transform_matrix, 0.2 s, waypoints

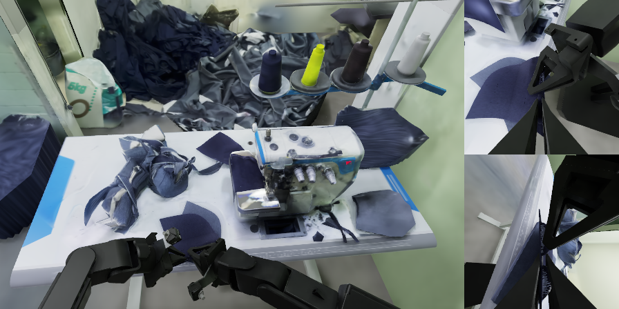R 406 216 46, 53 75 -39, 47 13 87, 8. L 387 244 66, 22 -71 -67, -96 -30 0, 6. Camera 121 178 739, 66 -11 -74, -12 -99 5
right matrix: -0.709 0.467 0.528 0.406 0.646 0.131 0.752 0.216 0.282 0.874 -0.395 0.046; gripper: 0.008
left matrix: 0.200 -0.955 0.217 0.387 -0.643 -0.295 -0.706 0.244 0.739 0.002 -0.674 0.066; gripper: 0.006

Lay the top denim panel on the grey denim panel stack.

right matrix: -0.704 0.480 0.523 0.404 0.649 0.137 0.748 0.213 0.287 0.866 -0.408 0.041; gripper: 0.000
left matrix: 0.195 -0.956 0.220 0.388 -0.637 -0.294 -0.712 0.242 0.746 -0.001 -0.667 0.068; gripper: 0.000
